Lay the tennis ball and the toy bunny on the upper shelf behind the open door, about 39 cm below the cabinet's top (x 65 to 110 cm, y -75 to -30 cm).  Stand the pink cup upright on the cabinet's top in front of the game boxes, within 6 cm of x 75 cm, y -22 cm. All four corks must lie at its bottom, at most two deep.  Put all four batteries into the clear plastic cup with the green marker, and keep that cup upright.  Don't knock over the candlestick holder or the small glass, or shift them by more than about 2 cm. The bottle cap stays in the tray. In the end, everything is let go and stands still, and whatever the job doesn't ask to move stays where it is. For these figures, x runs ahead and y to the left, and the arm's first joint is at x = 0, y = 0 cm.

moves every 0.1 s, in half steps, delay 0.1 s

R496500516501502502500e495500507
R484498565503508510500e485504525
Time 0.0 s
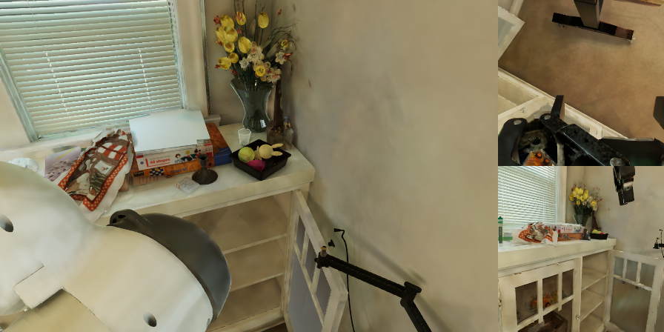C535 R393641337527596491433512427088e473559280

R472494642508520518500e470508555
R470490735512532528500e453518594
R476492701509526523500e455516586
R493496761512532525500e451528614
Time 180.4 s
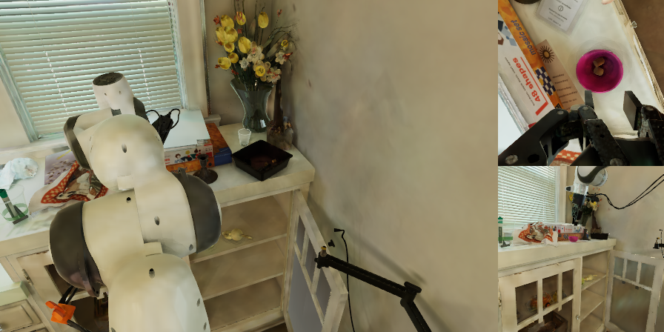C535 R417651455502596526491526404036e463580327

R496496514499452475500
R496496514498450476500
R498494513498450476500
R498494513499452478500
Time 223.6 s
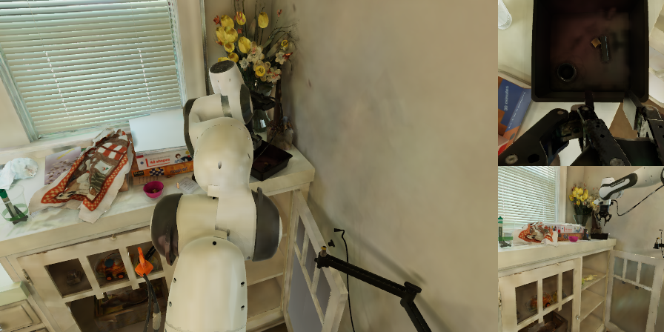C535 R502649486522592531570507429036e486599346

hold
hold
R498502501
R498502501
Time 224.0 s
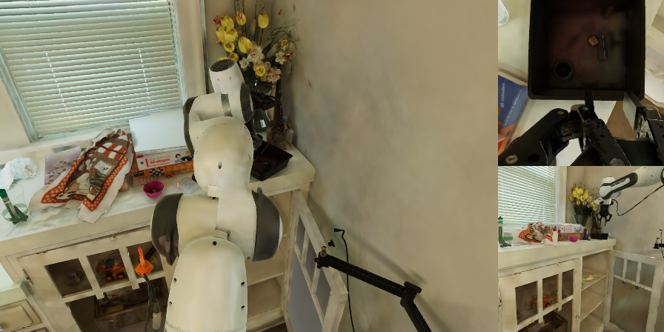C535 R502649486522593530570507429036e486599346

hold
hold
hold
hold
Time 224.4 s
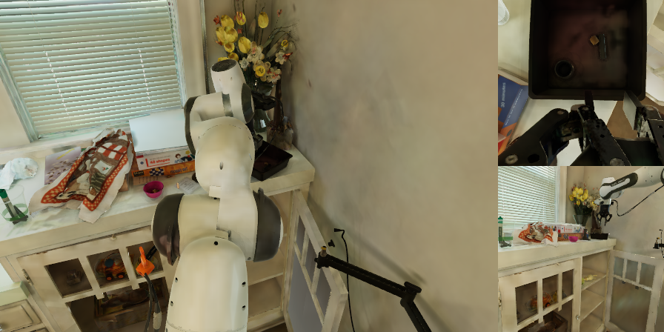C535 R502649486521593530570507429036e487599346

hold
R515518514504498491487
R531534528505496481487
R548550546508494470491
R560560560511492463500
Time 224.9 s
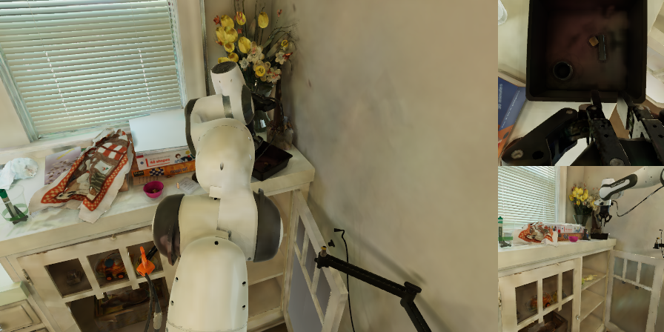C535 R505652487525592530571504430023e487601348

R556558564513490462500
R551562563514490464500
R547562561513490467500
R539550551512492472500
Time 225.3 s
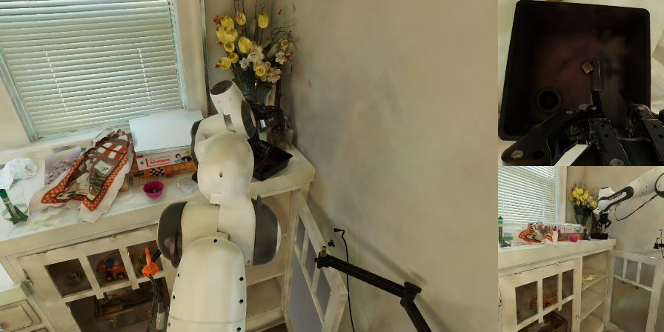C535 R512663494537586535574495433023e487609351

R530550543510494478500
R520552535510496485500
R512534528509498488500
R508514521508498490500
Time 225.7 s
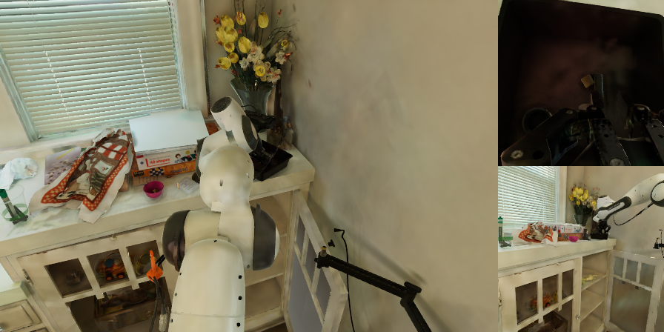C535 R516673498541584536575492435023e487615354

R504496519509500492500
R502486515508500493500
R501486513508500493500
R503492512508500493500
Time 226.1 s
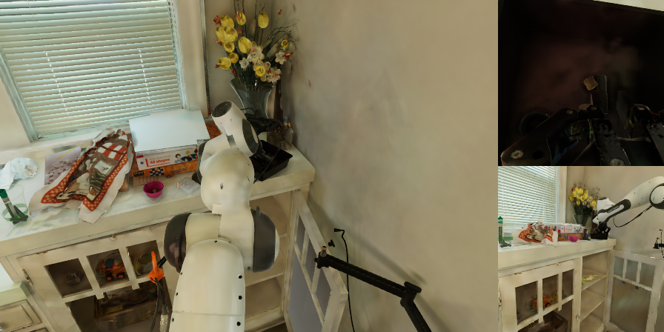C535 R516674499541583538576491435023e487617354

R502504511506500494500
R501518506
R502522503
R504522502
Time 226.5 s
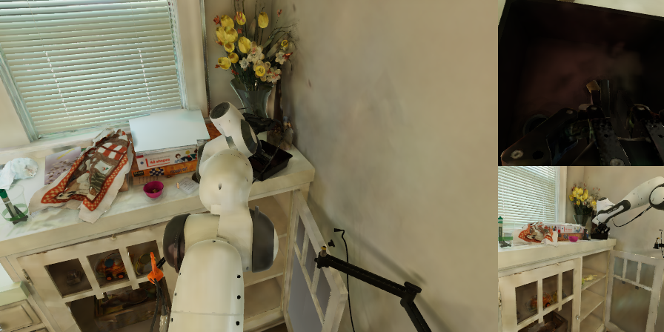C535 R516675500543582539576491436023e486618354

R503516501
R503512501
R502508499
R502504499
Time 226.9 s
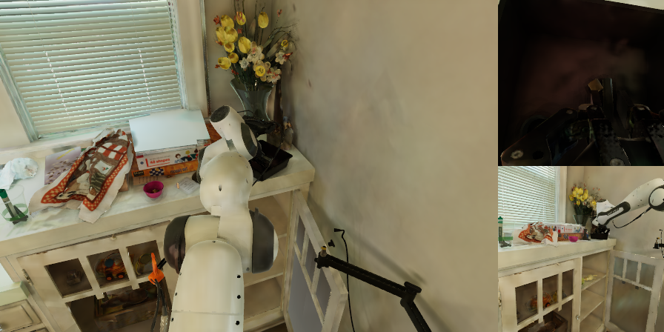C535 R516677500543581539576491436023e486619355

R502504499502502499477
R502502499502502499477
R502502499502502499480
R502502499502502499490
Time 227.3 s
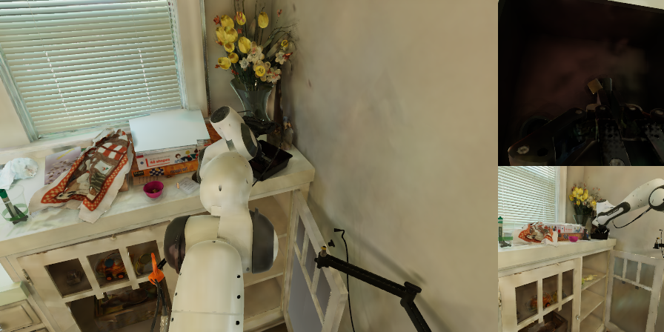C535 R517677500543581539576491435009e486619355

R501504497502502499491
R501502497500500500491
R500502496500500500491
R499504494
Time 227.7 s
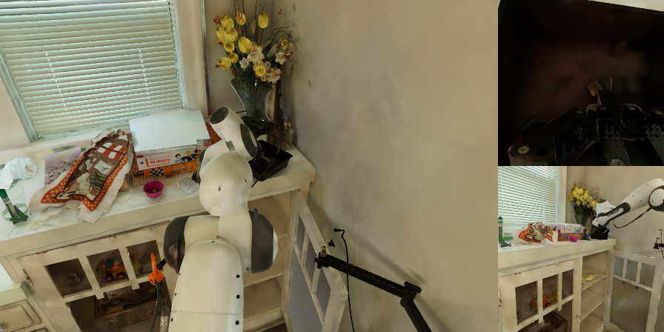C535 R517677501544580540575491435009e486619355

R499504494
R499504494
R499504494
R499480494
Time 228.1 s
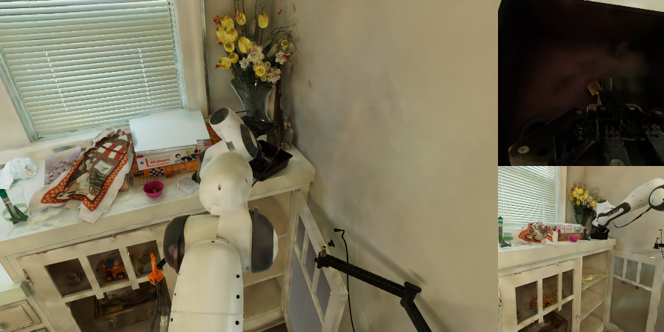C535 R517677501544580541575492435009e486618355

R499458494
R495424491499502505491
R491394484497504511491
R480380470497508523491
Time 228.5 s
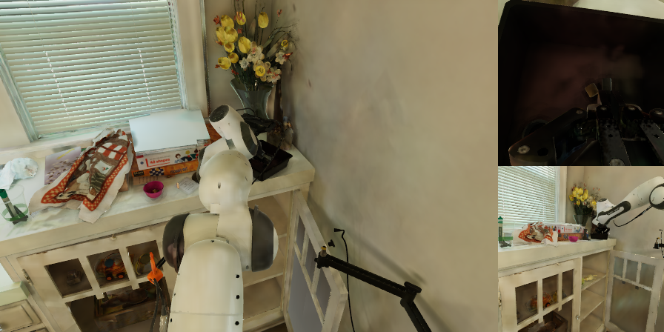C535 R517671500544580540575493434009e486615354

R469378463497510534491
R465388456497510543491
R466400450497510546491
R467408447497510546491
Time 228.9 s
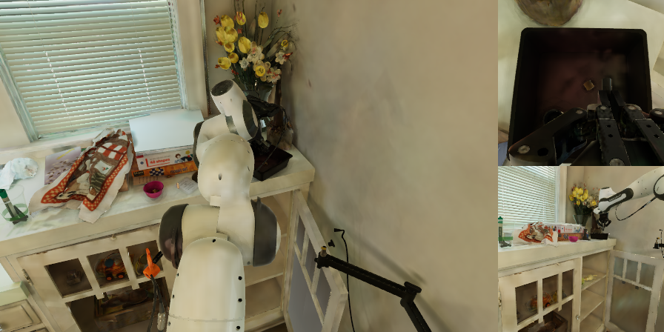C535 R513654495533586539569506428009e487607350

R463412445495510547491
R471438459497506534491
R479462473497502523491
R486484485496500514491
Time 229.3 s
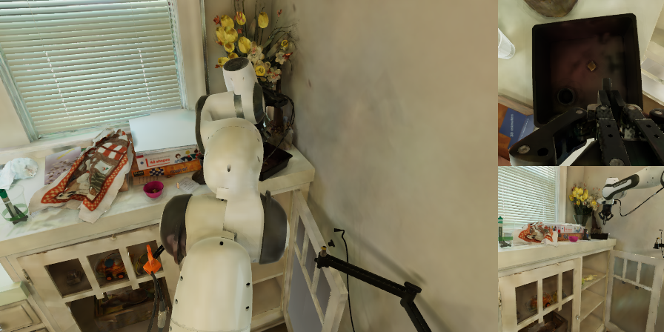C535 R510643490520591538564517425009e490600346

R488496491496498509491
R492496493497498506491
R493492495499498505491
R496490498
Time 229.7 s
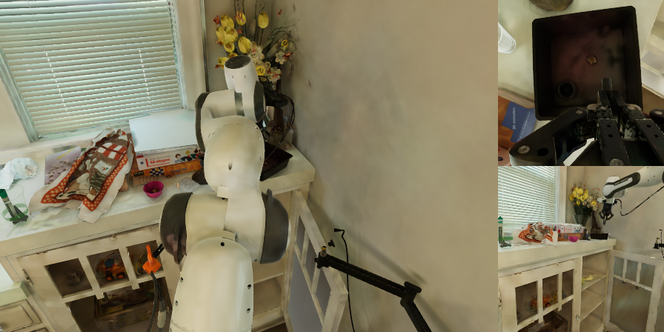C535 R508644489518591536564518425009e490598346

R499490498
R502490499
R501494502
R501496502
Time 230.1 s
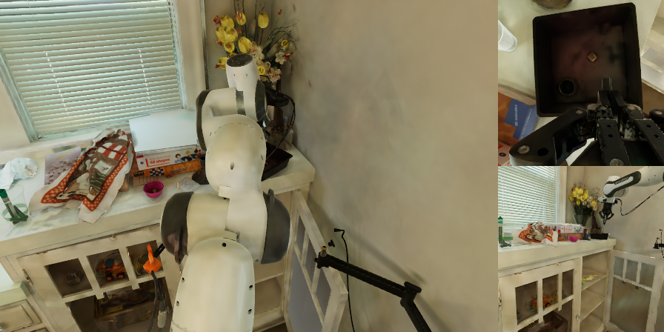C535 R508643488516592536563518425009e490598345

hold
hold
hold
hold
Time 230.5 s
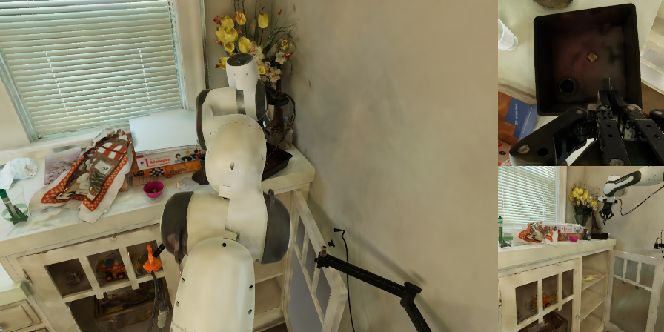C535 R508643488516592536564518425009e490598345

hold
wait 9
R486502504500502504491e498506504
R445502509503504510491e486506504
R385502514504506519491e469506506
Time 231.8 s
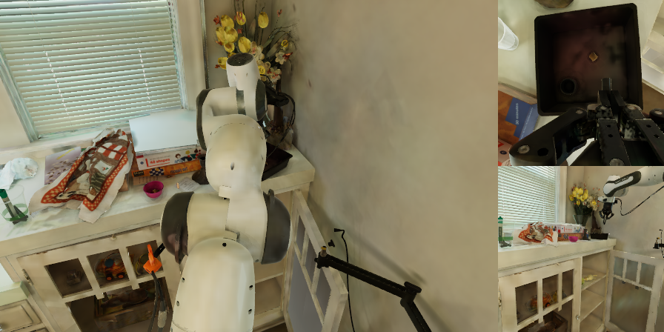C535 R507643488514592536564519426009e489598346

R312502515504512527491e448506507
R243502511505516536491e427506506
R189502499501520546491e411506503
R272500494501518534491e436504501
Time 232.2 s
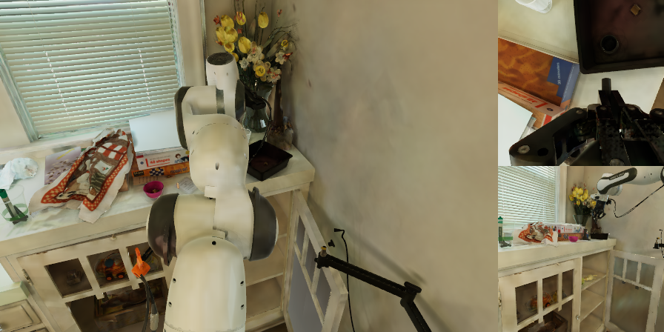C535 R472644490499593537556531424009e482599346

R255498481499520538491e431504496
R225496461492524546491e423504492
R287496469494522538491e440504493
R244492446489522541491e426504488
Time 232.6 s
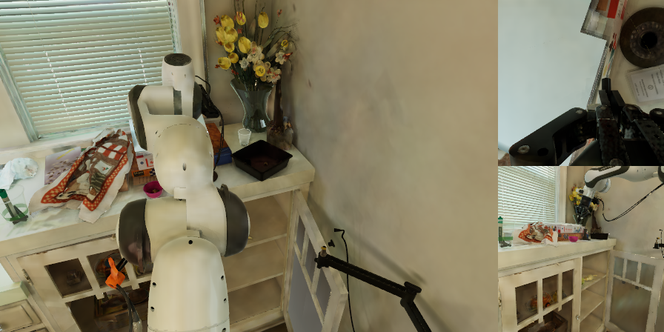C535 R431643484482592534543539419009e470599345

R210490419482526545491e415504482
R279492439488522535491e435504484
R253488415482524536491e425504479
R236486390475526540491e421506472
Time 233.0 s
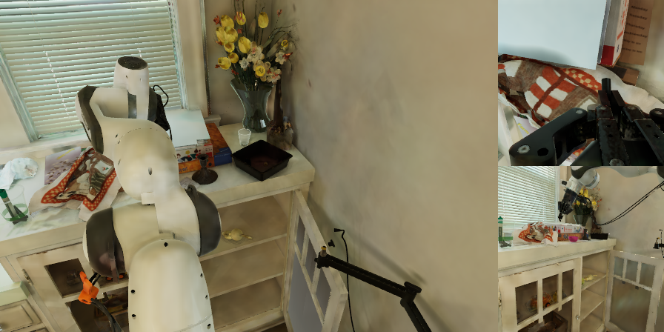C535 R391642471466590527529538412009e459600343

R305488417480522530491e441504479
R291486395476522530491e435504473
R291484381472522531491e435504468
R283482363467524531491e433504465
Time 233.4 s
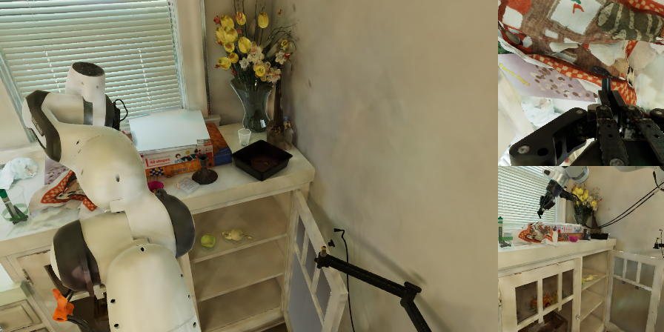C535 R356639452451586517516528405009e448600338

R302484363468522525491e437504463
R344486387472520519491e450504469
R400492429480516514491e467504480
R455496475490514506491e483504491
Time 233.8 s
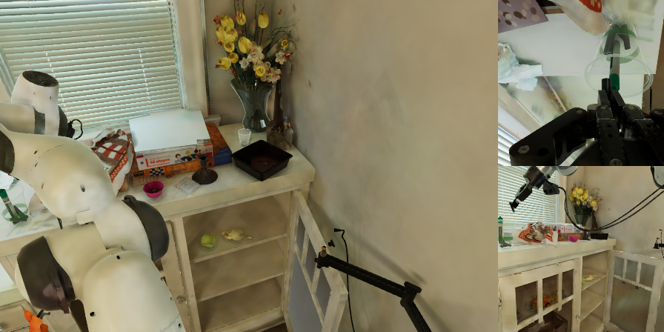C535 R327636430442581506509514401009e441600334

R490500506497512502491
R503502517498510501491
R504504514500508500491
R503504512500508500491
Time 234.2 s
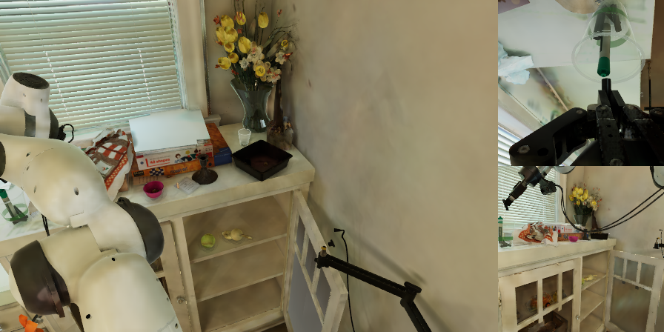C535 R326636429441581506507512401009e439601333

R502504511500508500491
R501502509500506500491
R500502507
R498502504
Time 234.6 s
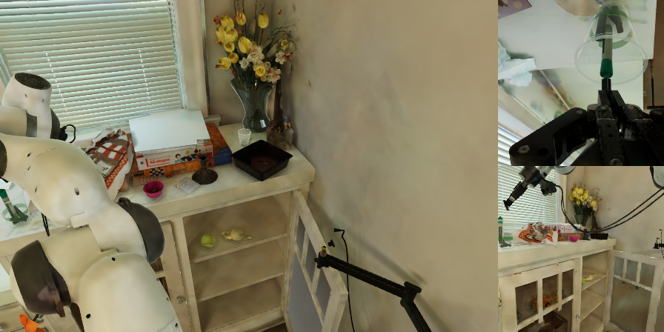C535 R326636430441581506505511401009e439601333

hold
hold
hold
hold
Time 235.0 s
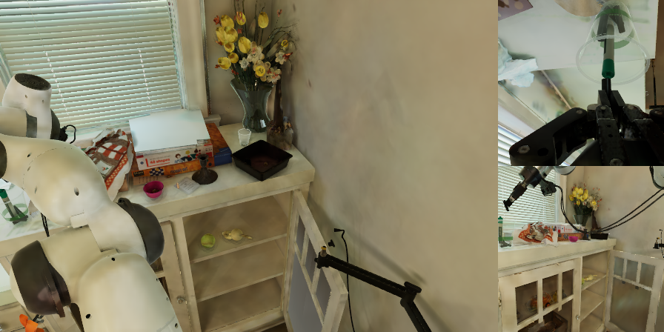C535 R326637430441581507504511401009e439601333

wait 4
R501518502499502498491
R500536500
R500556500
R501570497
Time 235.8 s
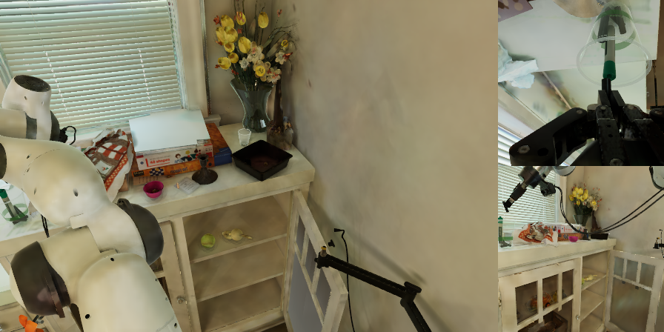C535 R325640431441581508503511401009e439602333

R503572494
R507570492
R507558489
R506548487
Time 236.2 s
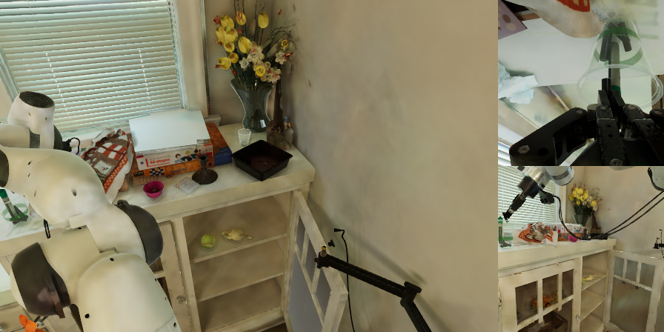C535 R325650432443581509501511401009e438603334

R505528485
R505514485
R505504485498494501514
R505500485498494501508
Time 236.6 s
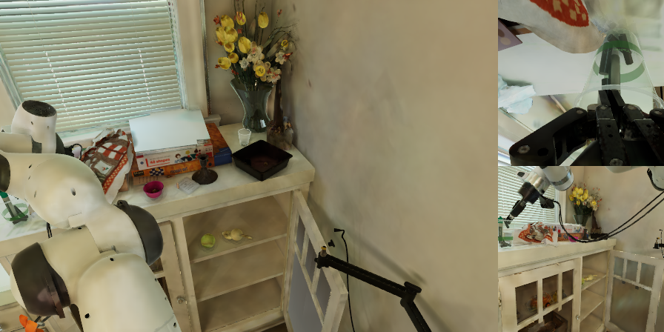C535 R325654432443582509501511401009e438603334

R505500485498494501508
R505500485
R505500485
R506500487
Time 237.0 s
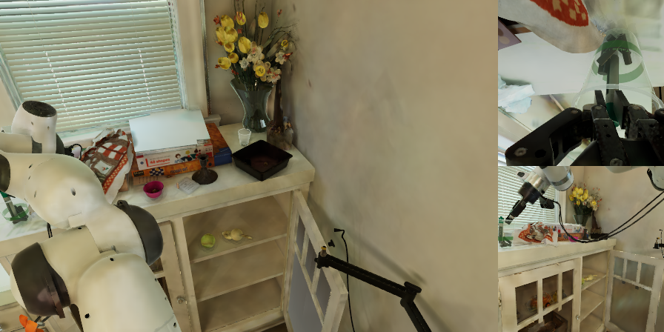C535 R325654432443582508502512401016e439602334

R506496490
R506496494
R505496497
hold
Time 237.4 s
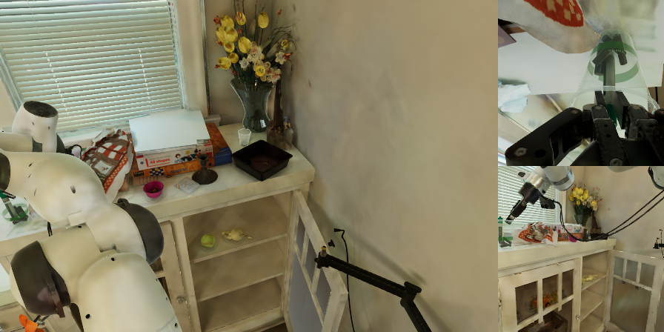C535 R326654430443582507503511401016e439601333

hold
R497476499
R498448501
R509410499500500500519
